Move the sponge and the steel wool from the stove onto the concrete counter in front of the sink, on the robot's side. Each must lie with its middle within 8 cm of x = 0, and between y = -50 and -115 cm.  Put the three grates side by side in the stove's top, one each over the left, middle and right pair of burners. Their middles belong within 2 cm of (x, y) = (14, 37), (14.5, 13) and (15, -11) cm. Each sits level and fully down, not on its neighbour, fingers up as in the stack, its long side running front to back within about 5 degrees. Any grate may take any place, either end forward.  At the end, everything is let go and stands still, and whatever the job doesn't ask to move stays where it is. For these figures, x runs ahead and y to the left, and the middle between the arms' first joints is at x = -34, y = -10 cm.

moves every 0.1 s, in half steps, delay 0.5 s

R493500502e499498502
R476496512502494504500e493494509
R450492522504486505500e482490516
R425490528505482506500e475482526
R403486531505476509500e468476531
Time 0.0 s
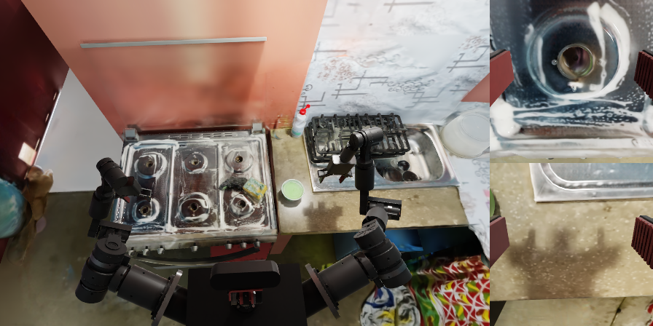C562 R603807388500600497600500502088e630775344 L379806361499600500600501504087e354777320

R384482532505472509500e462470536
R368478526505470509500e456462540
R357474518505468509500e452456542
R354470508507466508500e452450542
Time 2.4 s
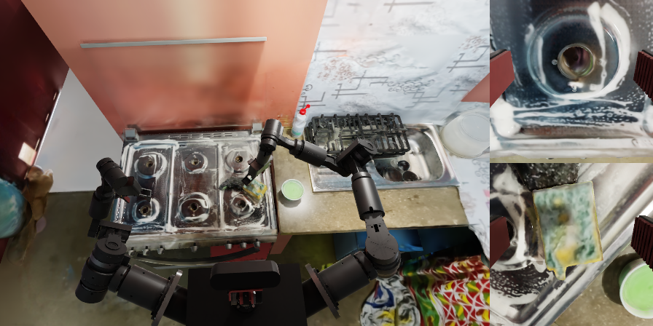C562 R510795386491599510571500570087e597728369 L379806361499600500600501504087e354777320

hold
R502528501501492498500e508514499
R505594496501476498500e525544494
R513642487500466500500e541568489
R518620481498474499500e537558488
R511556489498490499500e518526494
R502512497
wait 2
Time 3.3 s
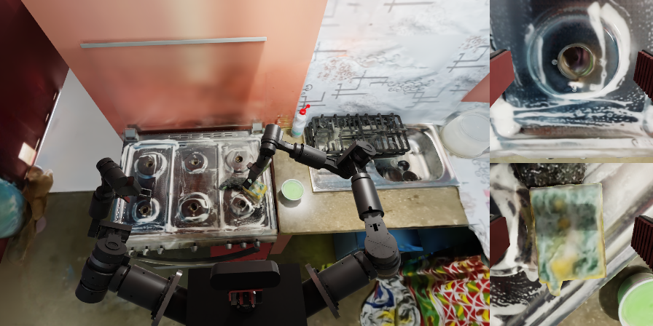C562 R510811385489599509559500581087e599732369 L379806361499600500600501504087e354777320

hold
R500500500500500500460
R500500500500500500460
R499500502500500500463
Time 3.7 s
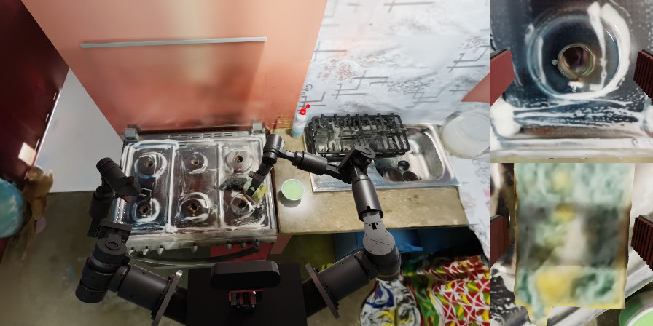C562 R511818383489599508556500583083e602738367 L379806361499600500600501504087e354777320

R500500500500500500478
R500498500500500500478
R500498500500500500478
R500488500
R500476500
R500470500
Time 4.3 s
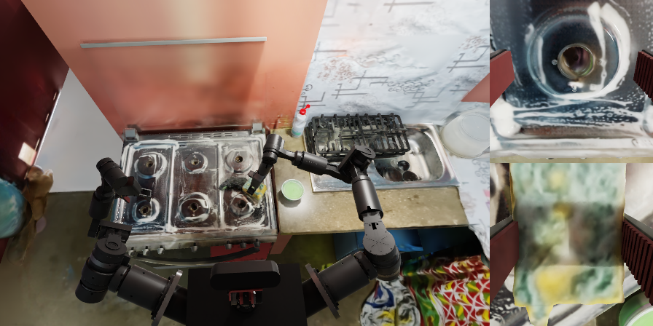C562 R511818384489599508555500583063e602737368 L379806361499600500600501504087e354777320

R499470502
R499470502
R500476500
R500488500
R500496500
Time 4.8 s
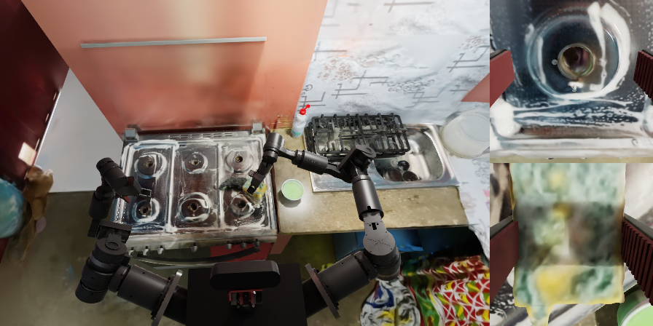C562 R511815384489599508555500583063e602736368 L379806361499600500600501504087e354777320

hold
hold
R511494506503502500490e512488501
R539482518506510499490e538456507
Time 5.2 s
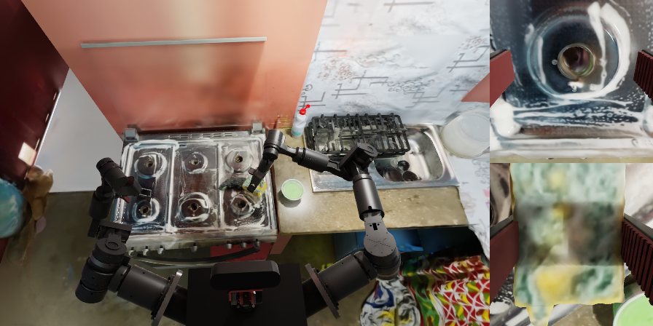C562 R511810384489599508555500583063e602733368 L379806361499600500600501504087e354777320

R578468530510520497490e572418508
R618460531511528496490e600388499
R651458518508538496490e622372481
R669462497502546497490e634370458
R665470474497550500490e632384438
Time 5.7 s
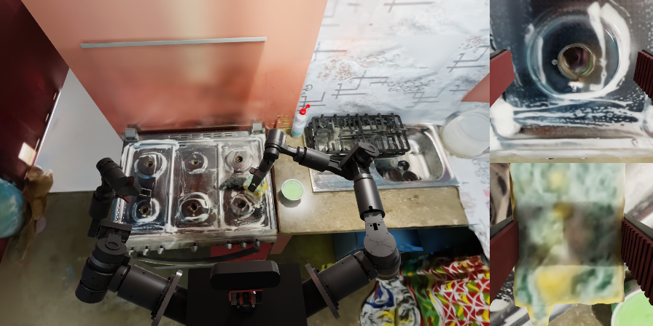C562 R515809385489599510558498581063e607727368 L379806361499600500600501504087e354777320

R646480456492550504490e619410428
R611486452491542505490e594438434
R564492466494526505490e557466456
R523496487499508502490e522488482
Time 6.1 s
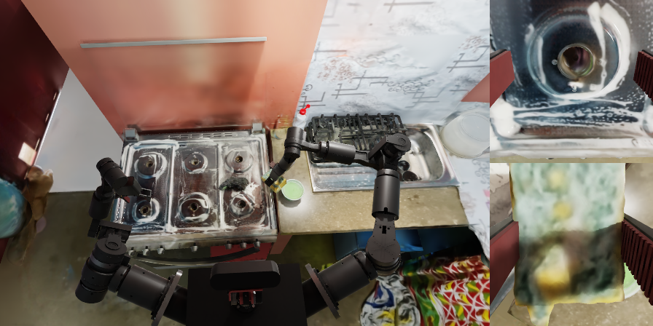C562 R543801388495599516579494561063e628707365 L379806361499600500600501504087e354777320

R506498499
R500500500
hold
hold
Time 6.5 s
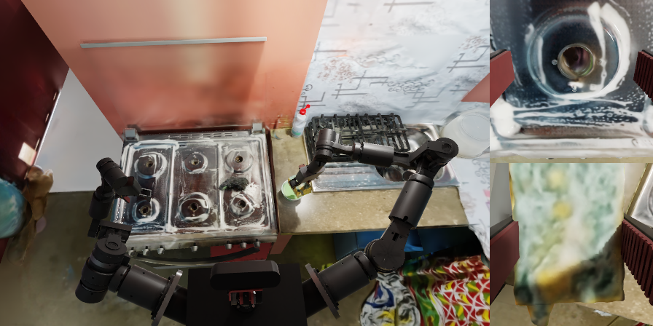C562 R566798379496599512594499535063e646692354 L379806361499600500600501504087e354777320

R512510504500504500490e506500495
R545538514500512500490e528500481
R588570520500522500490e549500462
R630594515500528500490e567496443
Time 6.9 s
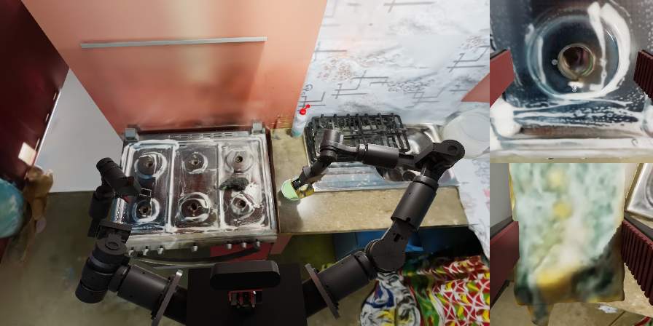C562 R567798379496599512594499534063e650691352 L379806361499600500600501504087e354777320

R662608500501532498490e574492428
R680608478501534498490e573488420
R675598454500530500490e565486416
R656580439498526499490e552486424
R621556439498520499490e535488439
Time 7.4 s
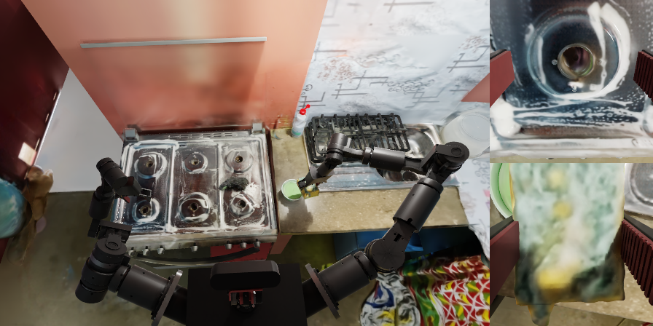C562 R587814382497599513598500518063e659690343 L379806361499600500600501504087e354777320

R574532457498514499490e519490462
R529512482e507496485
R506504495
R501502498
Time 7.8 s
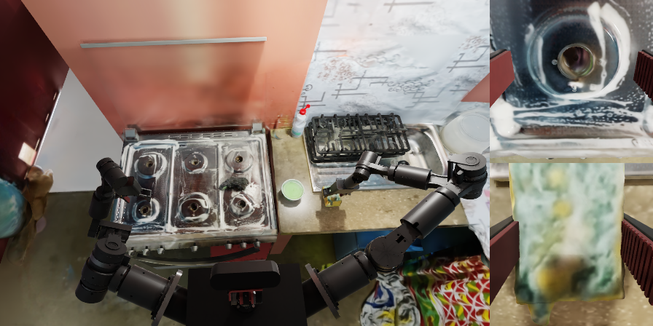C562 R617831375500599514600500500063e669688331 L379806361499600500600501504087e354777320

hold
hold
R502502501500500500524
R500502500500500500524
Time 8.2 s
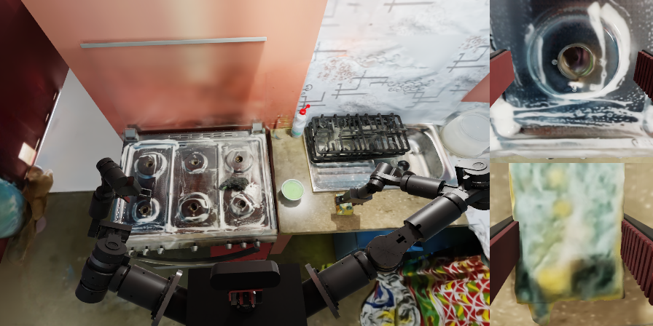C562 R626835370501599514600500494063e673687325 L379806361499600500600501504087e354777320

R500500500500500500521
R500498500500498500506
R500486500
R500476500
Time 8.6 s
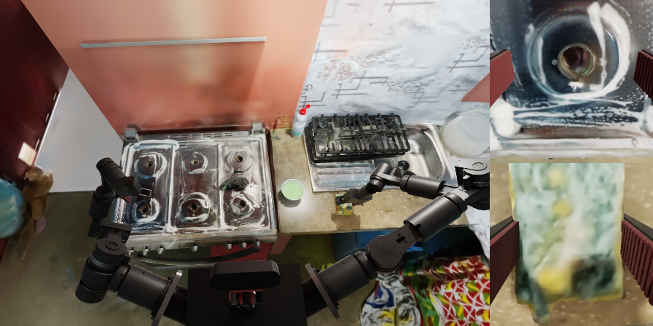C562 R626835370501599514600500494065e673687325 L379806361499600500600501504087e354777320

R499472502
R499470502
R499470502
R499470502
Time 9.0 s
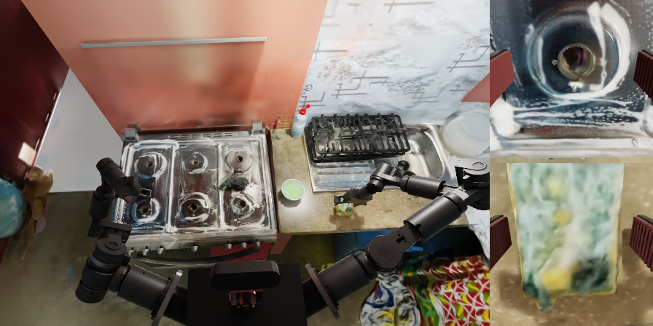C562 R627834370502599513600499494086e673687324 L379806361499600500600501504087e354777320

R499474502
R499486502
hold
hold
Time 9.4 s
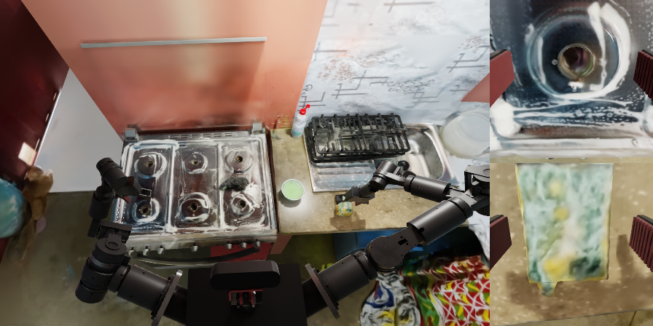C562 R627828370502599513600499494086e675686319 L379806361499600500600501504087e354777320

hold
R490498513500498500500e495502514
R462490536494488501500e479504547
R412478561489474504500e458512586
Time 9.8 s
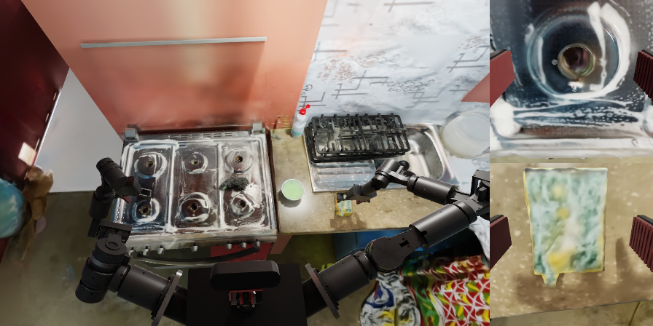C562 R627825370501599513600499494086e676686317 L379806361499600500600501504087e354777320

R355466569484466511500e439522615
R301458553480462520500e420536625
R269452523476460527500e409544620
R266444495475460532500e408548606
R303446476478466528500e421544578
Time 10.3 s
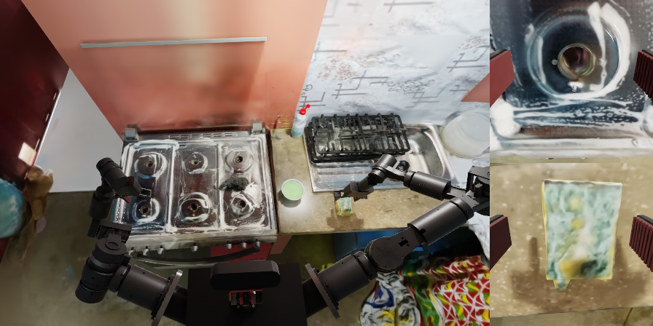C562 R618823376499600509600500504086e671688326 L379806361499600500600501504087e354777320

R376464477485480519500e449530546
R449486488494492508500e478514518
R491498498
hold
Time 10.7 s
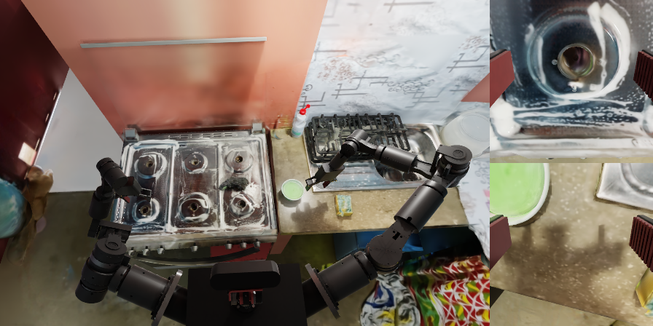C562 R568810382479597488591524535086e656695348 L379806361499600500600501504087e354777320

hold
hold
R491500505502496501500e494502505
R466498524507488501500e468506521
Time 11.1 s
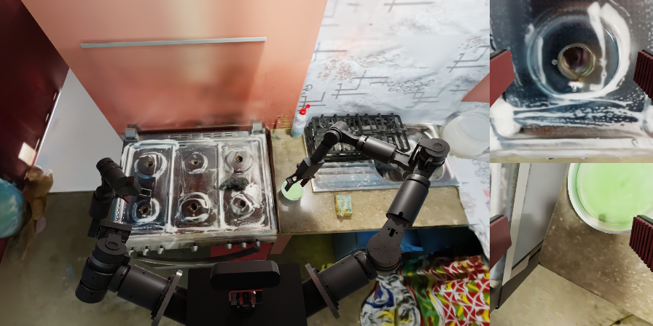C562 R557807379474595482587531539086e648700356 L379806361499600500600501504087e354777320

R433496547513476500500e435512538
R398490560517466501500e402514551
R369484561520460500500e375514553
R345478552524454498500e353512545
R331474538525450497500e336506532
R327470520522450497500e331502515
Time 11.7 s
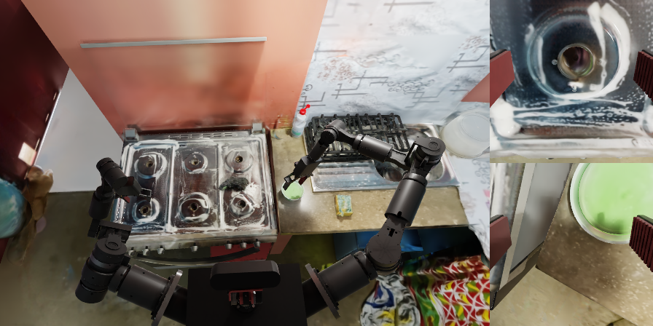C562 R548807386476596485581528552086e637701361 L379806361499600500600501504087e354777320

R336472499521456496500e337500498
R354474483519460495500e351496483
R378478474515466494500e371496473
R411484474511476493500e401496474
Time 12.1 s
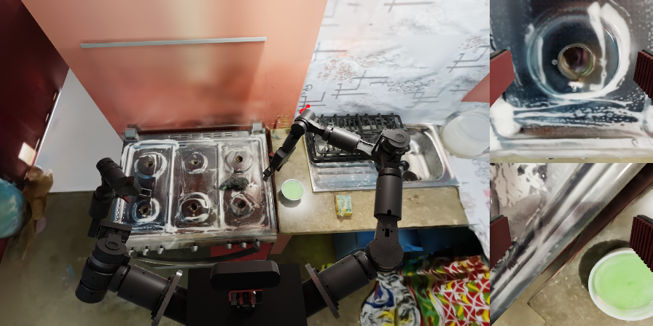C562 R521803396481598494561517578086e613703367 L379806361499600500600501504087e354777320

R446492481506486495500e441498482
R479496491503494500500e479498491
R497500498
hold
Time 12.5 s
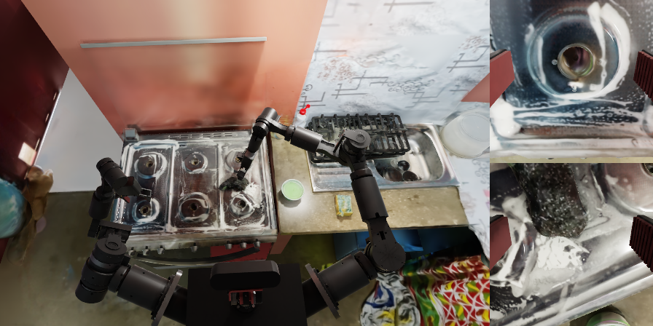C562 R492798395485599502535503594086e585703367 L379806361499600500600501504087e354777320

hold
hold
hold
R515556504500494500500e514526508
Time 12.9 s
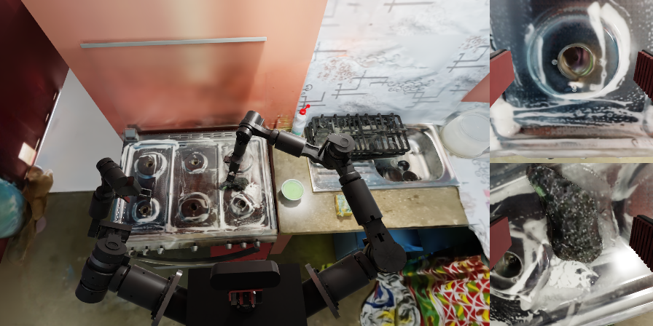C562 R485797392487599504528500596086e575703364 L379806361499600500600501504087e354777320

R548660500500480500500e546576523
R564684489498478499500e556586523
R543600488497490498500e530548511
R511522496
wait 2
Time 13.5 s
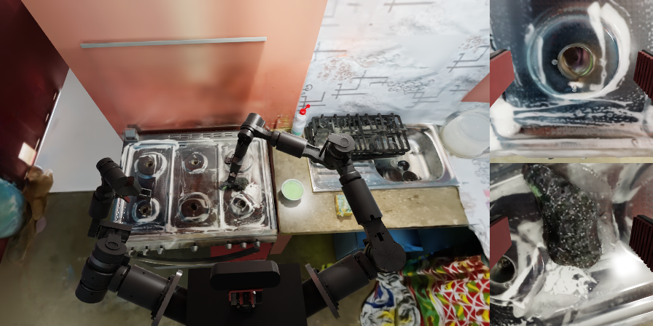C562 R488811393485599504521499598086e578707365 L379806361499600500600501504087e354777320

hold
R500500500500500500460
R498500499500500500460
R500500500500500500460
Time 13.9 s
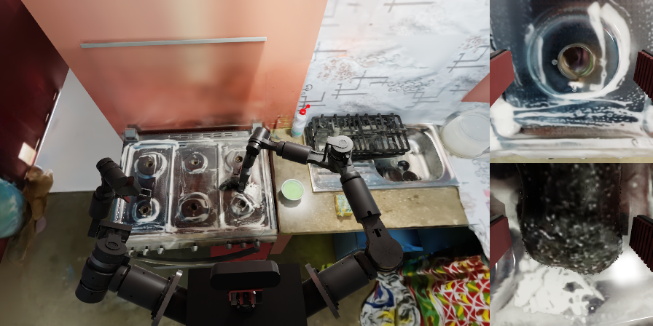C562 R494824391486599502516501599086e583715367 L379806361499600500600501504087e354777320

R500500500500500500478
R500498500500500500478
R500498500500500500478
R500488500
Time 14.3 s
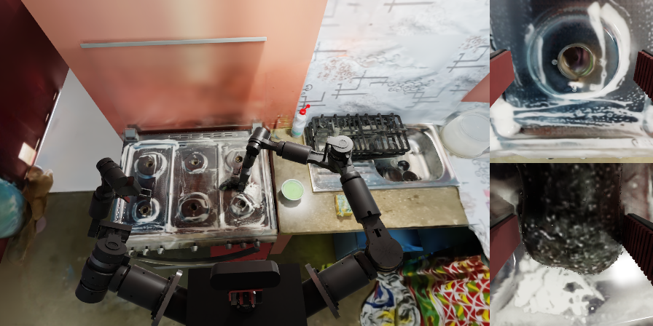C562 R494824391486599502516501599057e583715367 L379806361499600500600501504087e354777320

R500476500
R500470500
R500470500
R500470500
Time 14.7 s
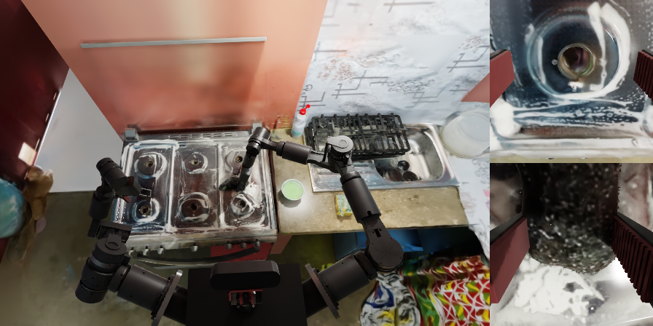C562 R494824391486599502516500599057e583715367 L379806361499600500600501504087e354777320

R500476500
R500488500
hold
hold
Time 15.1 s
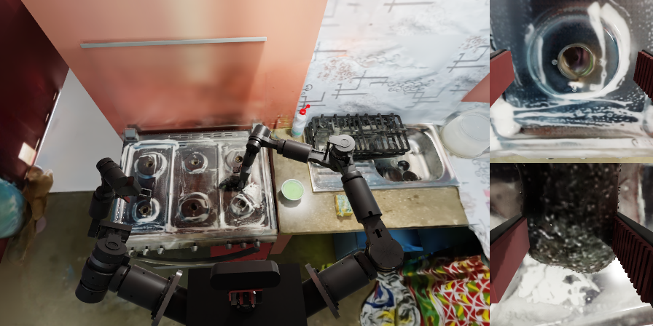C562 R494818391486599502516500599057e583712367 L379806361499600500600501504087e354777320

hold
R508496506503502500490e507494501
R532486525504506498490e525484504
R564474548504508498490e548472507
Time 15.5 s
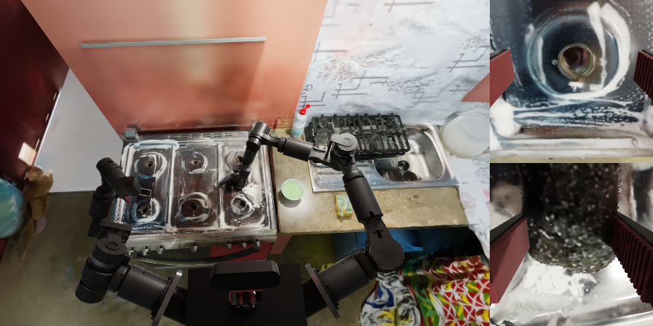C562 R494815391486599502516500599057e584710367 L379806361499600500600501504087e354777320

R597462568507512498490e575460508
R629450578508518496490e596450504
R653442576506520495490e613442494
R675438568506524495490e628440483
R689438551505528496490e639440468
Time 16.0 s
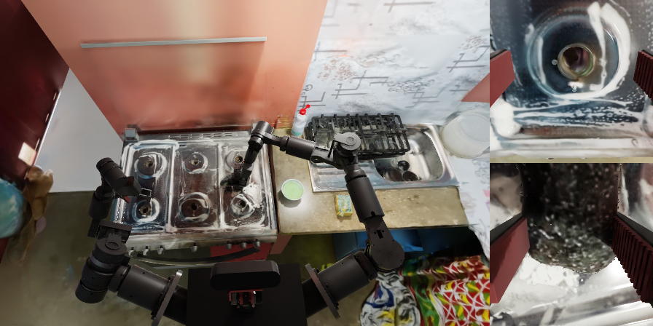C562 R503812397488599505521497598057e593706368 L379806361499600500600501504087e354777320

R696442531504528498490e645444453
R693450509500530500490e645452438
R685458487498530503490e637462424
R670466467496528505490e629474415
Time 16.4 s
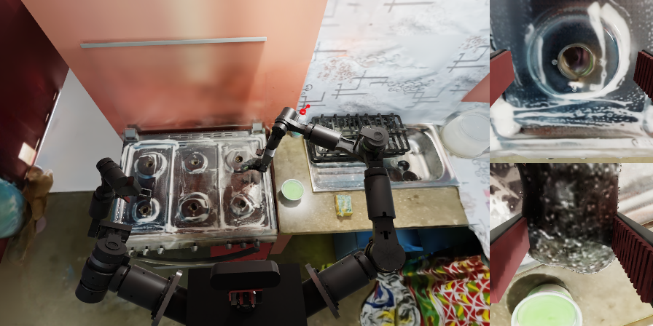C562 R536800412492599512535492593057e615695365 L379806361499600500600501504087e354777320

R648478450494528505490e614486412
R624486442494526508490e599494412
R597494441494522508490e585500417
R571498444494518508490e564506431
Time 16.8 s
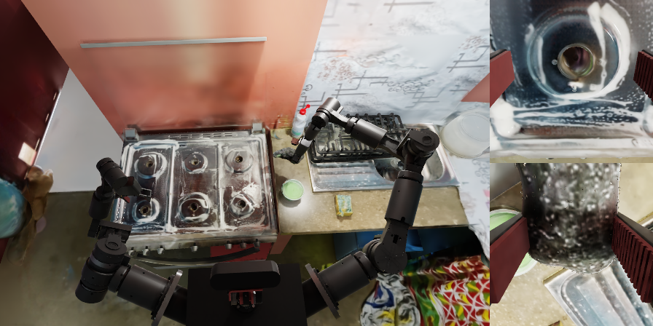C562 R570791413494599513552492585057e640687355 L379806361499600500600501504087e354777320

R547500456495512506490e546508447
R528500474498508503490e526506467
R510500490e510502487
hold
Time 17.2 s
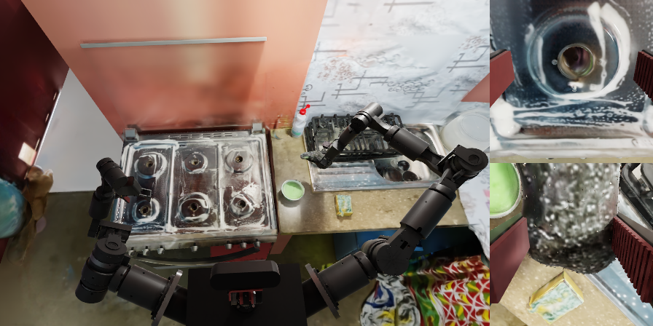C562 R597788402492599509567499574057e661684339 L379806361499600500600501504087e354777320

hold
hold
hold
R512508501500504500490e505502494
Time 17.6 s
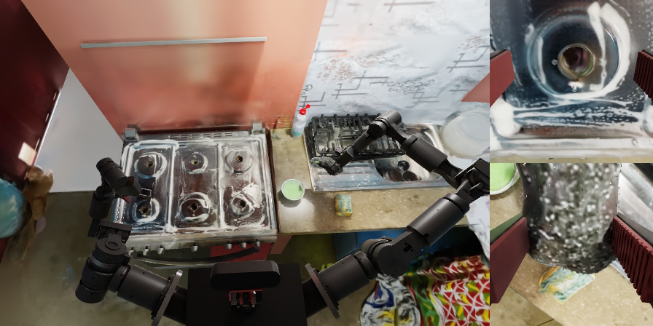C562 R603788396489599508571502570057e668685330 L379806361499600500600501504087e354777320

R543526503501518498490e515502481
R584552502502536497490e527504462
R619574494504550495490e536508447
R644592478504560495490e540512435
R658604456502564497490e541514425
R664614430500566497490e540518419
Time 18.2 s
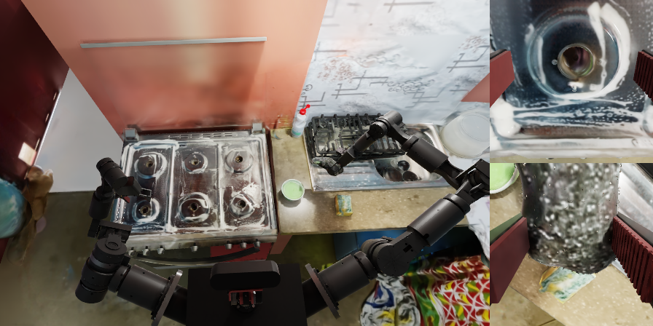C562 R609792396491599509579502562057e671686326 L379806361499600500600501504087e354777320

R648616407500564497490e537522417
R620608398502558501490e531526421
R592598394500550503490e525524426
R570584397499542502490e518522438
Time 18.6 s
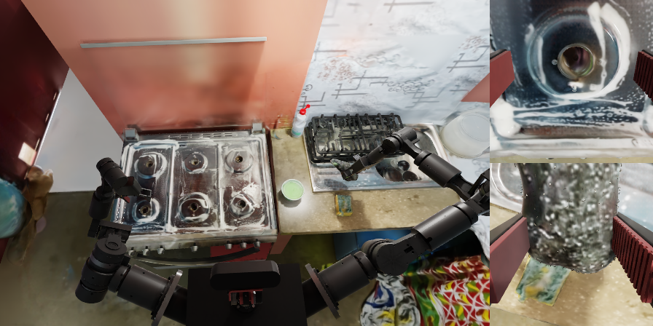C562 R639811390499599514598498520057e678689313 L379806361499600500600501504087e354777320

R544562418500530503490e512516451
R523538447500516503490e506508469
R509514479e503504490
R502504494
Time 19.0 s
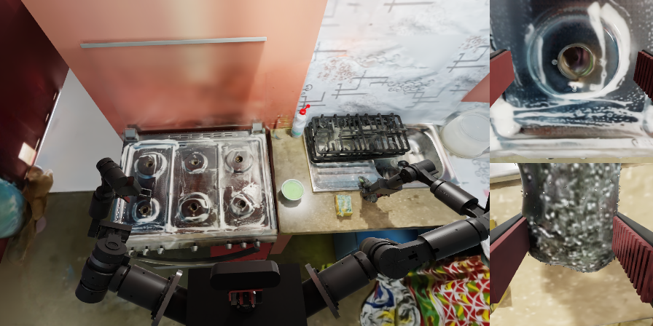C562 R664833370505599514597499477057e684692299 L379806361499600500600501504087e354777320

hold
hold
hold
hold
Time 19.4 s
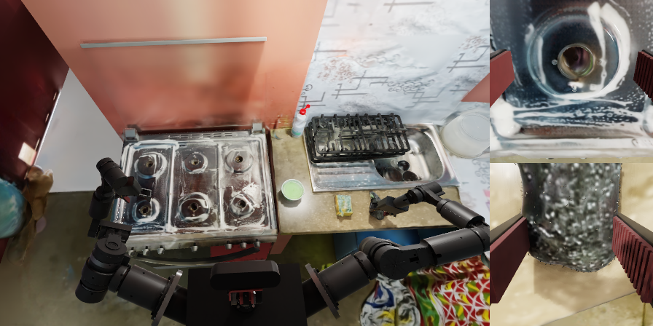C562 R668840361505599513594500467057e686694292 L379806361499600500600501504087e354777320

R499500502500500500530
R500502500500500500530
R500500500500500500525
R500498500500500500507
R500486500
R500476500
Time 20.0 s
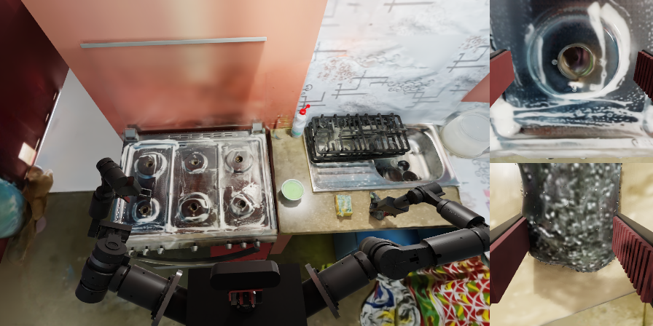C562 R668840361505599513594500467061e686695292 L379806361499600500600501504087e354777320

R500472500
R500472500
R502472501
R503484500
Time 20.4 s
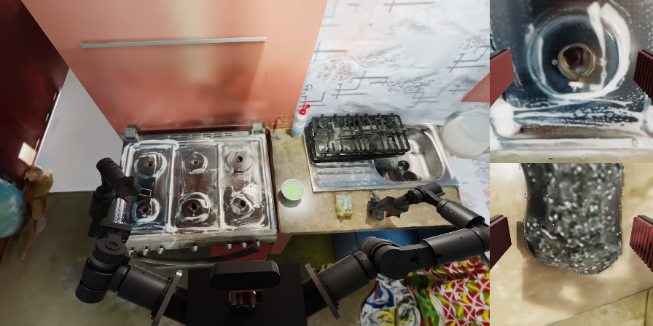C562 R668839361505599514594500467086e686695291 L379806361499600500600501504087e354777320

R500496500
hold
hold
hold
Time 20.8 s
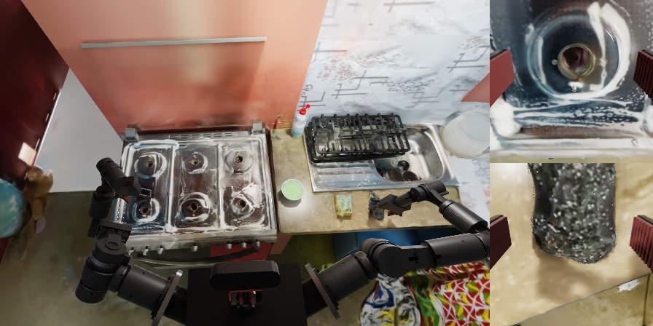C562 R668833361504599514594500467086e686695286 L379806361499600500600501504087e354777320

R504492511e498496506
R511472544505494496500e496490515
R518448590512490494500e495484526
R519424629518486494500e492480537
R514402655522484494500e488476544
R501384671525482494500e485474552
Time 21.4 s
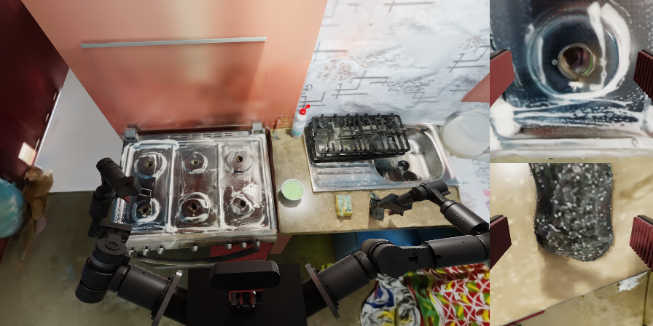C562 R668832362504599514594500467086e686695286 L379806361499600500600501504087e354777320

R485372679528478494500e483478558
R469372671526476495500e482480559
R456376658524478498500e481486561
R449386638522480502500e481490556
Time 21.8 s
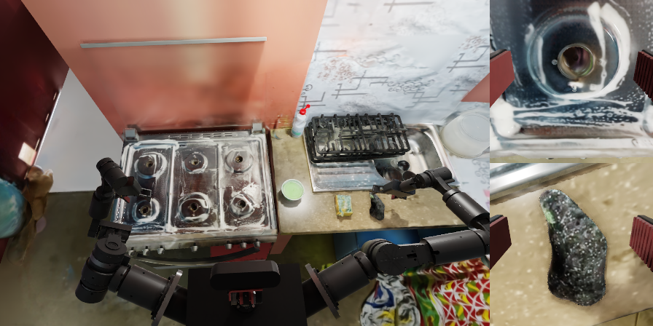C562 R671817387507596526597499477086e684691293 L379806361499600500600501504087e354777320

R448402612519484502500e483494548
R459428582514488501500e487496536
R473458548507492501500e493498522
R489486517e497500508
